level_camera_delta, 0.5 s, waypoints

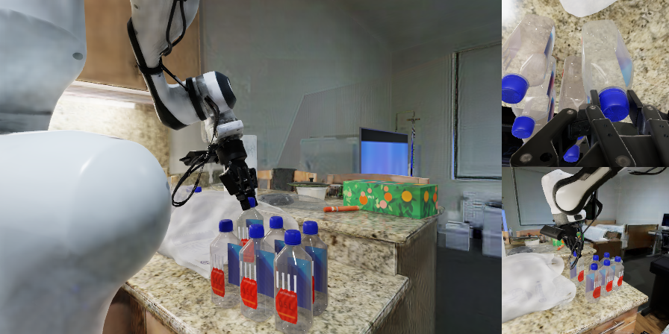R -7 127 693, 31 94 -18, 51 0 86, 31. Camera 209, 0 5 100, 100 2 0

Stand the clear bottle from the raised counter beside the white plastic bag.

R498516466501518502469
